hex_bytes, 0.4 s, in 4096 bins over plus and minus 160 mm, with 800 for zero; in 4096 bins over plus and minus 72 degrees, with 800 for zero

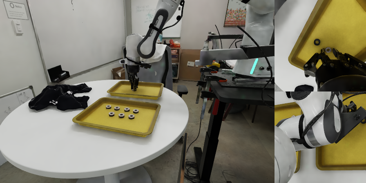R -28 328 914, -1 100 -1, 37 0 -93, 39. Camera 342, 0 36 93, 100 1 0

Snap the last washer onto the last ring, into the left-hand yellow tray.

8077F27E68088167F2FFF
